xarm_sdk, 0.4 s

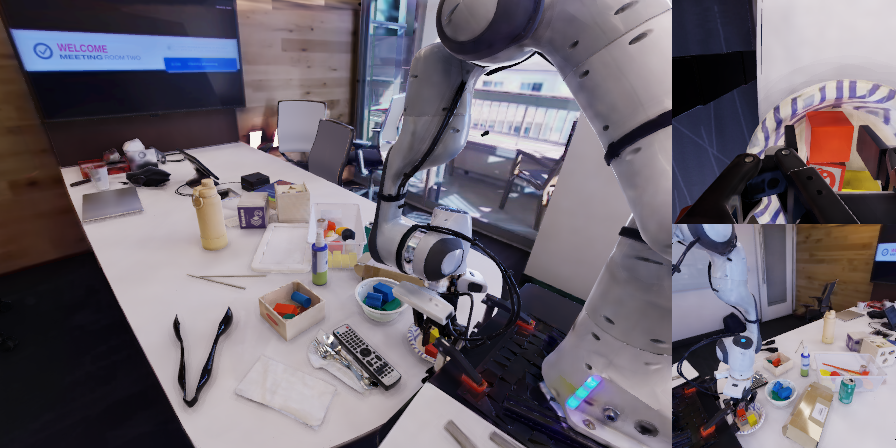R 279 -24 39, -12 11 -99, 99 -10 -13, 48. Camera 33 536 657, 65 -61 -46, -67 -74 2
arm.set_servo_cartesian([278.5, -23.7, 39.4, -172.5, -5.5, 83.6])
arm.set_gripper_position(466)

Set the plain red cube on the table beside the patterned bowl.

arm.set_servo_cartesian([281.1, -26.3, 40.5, -172.8, -4.7, 84.0])
arm.set_gripper_position(78)
